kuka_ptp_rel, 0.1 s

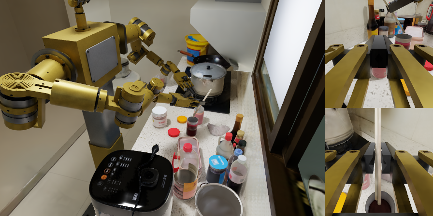R joints -19 101 -1 -64 12 42 70, 484 227 212, 56 73 -40, 79 -61 0, 9. L joints 117 62 -94 -89 44 -38 -60, 405 376 168, 66 -73 -18, -74 -67 -1, 0. Camera 626 -814 873, -28 78 -56, 94 34 0

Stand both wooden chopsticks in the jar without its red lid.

R: PTP_REL {A1 -0.55, A2 -0.04, A3 -0.16, A4 0.41, A5 -0.80, A6 -0.57, A7 0.17}
R: GRIP(0.0)
